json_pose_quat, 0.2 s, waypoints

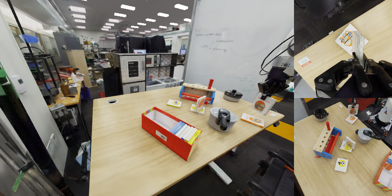R 341 -193 163, -1 0 -100, 59 81 0, 13. Camera 241 647 406, 77 -46 -45, -50 -86 2
{"arm": {"position": [0.341, -0.193, 0.163], "rotation": [0.003, -0.312, -0.950, 0.001], "gripper": 0.013}}

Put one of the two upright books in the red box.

{"arm": {"position": [0.340, -0.194, 0.164], "rotation": [0.001, -0.313, -0.950, 0.002], "gripper": 0.000}}
